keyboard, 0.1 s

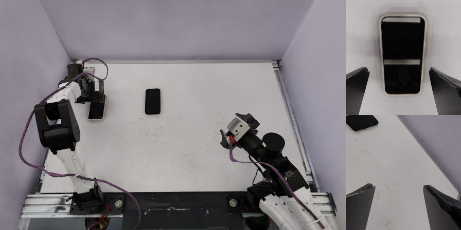R 192 705 388, -56 16 81, 65 -52 55, 69. L -390 901 627, -4 86 51, 100 1 6, 86. Camera 966, -1 86 52, 100 1 0

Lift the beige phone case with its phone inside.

R> d1 f2 x1 L> f1 s2
